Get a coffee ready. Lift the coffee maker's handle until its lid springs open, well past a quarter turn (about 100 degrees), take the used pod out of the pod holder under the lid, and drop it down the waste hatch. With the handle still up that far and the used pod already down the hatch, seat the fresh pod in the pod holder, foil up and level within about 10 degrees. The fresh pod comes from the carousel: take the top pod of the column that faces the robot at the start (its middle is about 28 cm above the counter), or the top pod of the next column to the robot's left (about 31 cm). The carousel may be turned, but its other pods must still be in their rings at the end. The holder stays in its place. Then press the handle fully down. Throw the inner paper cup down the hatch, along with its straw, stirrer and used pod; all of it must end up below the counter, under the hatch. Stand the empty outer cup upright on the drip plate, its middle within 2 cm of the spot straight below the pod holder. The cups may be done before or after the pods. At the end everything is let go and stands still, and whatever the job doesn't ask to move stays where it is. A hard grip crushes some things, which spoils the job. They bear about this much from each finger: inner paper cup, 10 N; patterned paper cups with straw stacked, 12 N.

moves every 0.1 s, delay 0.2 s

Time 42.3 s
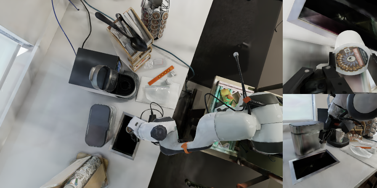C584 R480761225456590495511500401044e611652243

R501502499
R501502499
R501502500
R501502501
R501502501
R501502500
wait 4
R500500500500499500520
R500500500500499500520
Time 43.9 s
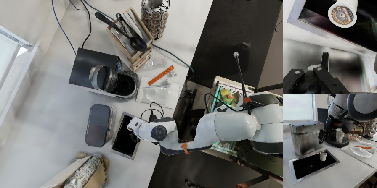C584 R481761225456590495511500401061e611652243

hold
hold
hold
hold
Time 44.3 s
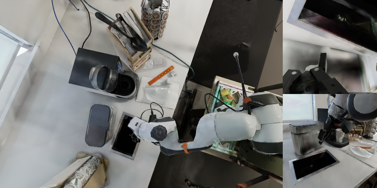C584 R481761225456590495511500401064e611652243

hold
hold
R507494513499502502500
R514488525499504504500
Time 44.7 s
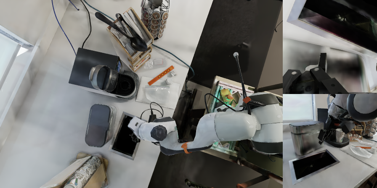C584 R481761225456590495512500401064e611652243

R527476547499508507500
R538465563499510511500
R547457574499512513500
R554454578500513514500
